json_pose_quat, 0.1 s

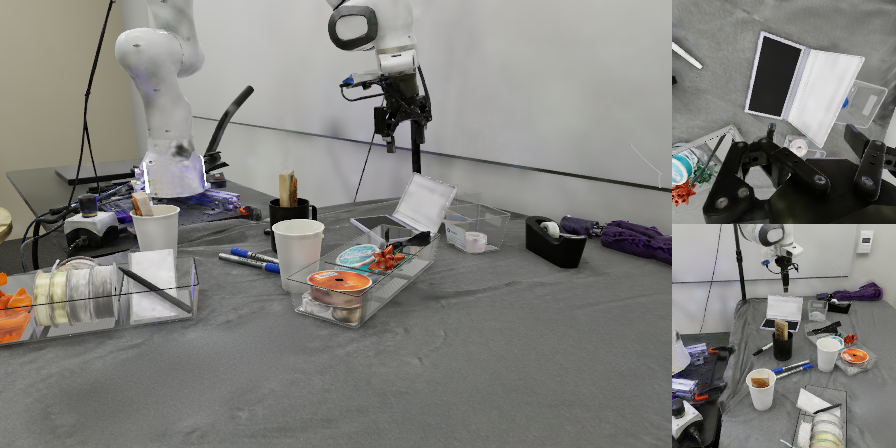R 453 370 194, 5 15 -99, 3 99 15, 84. Camera 1236 -448 353, -75 59 -29, 62 79 0
{"arm": {"position": [0.453, 0.370, 0.194], "rotation": [0.023, 0.017, 0.997, 0.074], "gripper": 0.084}}

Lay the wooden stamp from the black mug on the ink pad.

{"arm": {"position": [0.451, 0.348, 0.201], "rotation": [0.010, -0.005, 0.999, 0.033]}}
